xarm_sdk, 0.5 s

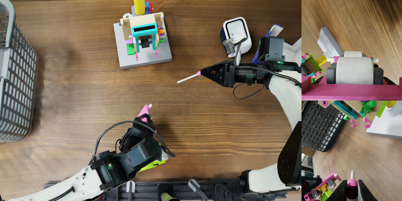R 348 -131 185, 23 91 -35, 53 -41 -74, 13. L 205 69 119, 74 -21 -64, -48 49 -72, 61. Camera 44 41 903, 29 0 -96, -2 -100 0
right.set_servo_cartesian([347.9, -130.6, 185.4, -115.1, -35.2, 1.2])
right.set_gripper_position(107)
left.set_servo_cartesian([205.1, 69.2, 118.5, -131.6, 15.4, -119.0])
left.set_gripper_position(500)

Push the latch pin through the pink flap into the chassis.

right.set_servo_cartesian([412.2, -124.6, 205.1, -101.6, -15.7, -9.0])
right.set_gripper_position(0)
left.set_servo_cartesian([221.8, 77.0, 142.6, -126.1, 2.6, -103.4])
left.set_gripper_position(418)
